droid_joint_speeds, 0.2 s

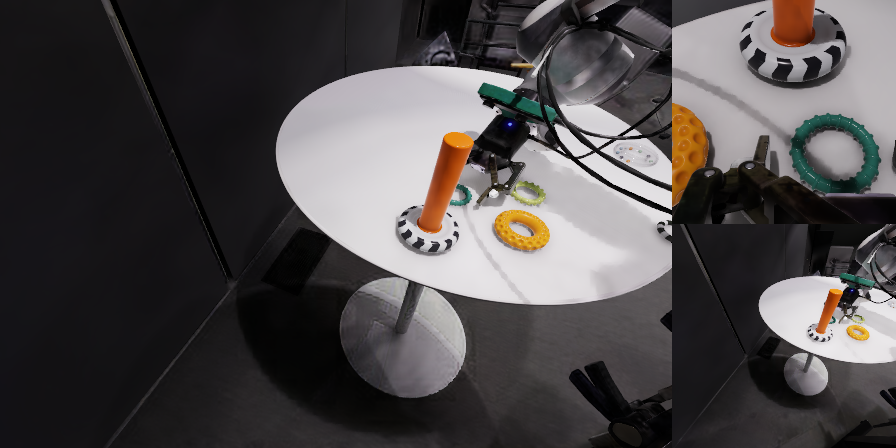R joints -10 59 3 -79 49 104 41, 633 100 13, -21 79 -58, 97 26 0, 87. Camera 294 519 431, 62 -29 -73, -42 -91 0

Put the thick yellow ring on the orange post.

[-0.10, -0.13, -0.10, -0.03, -0.05, -0.18, -0.04, 0.00]
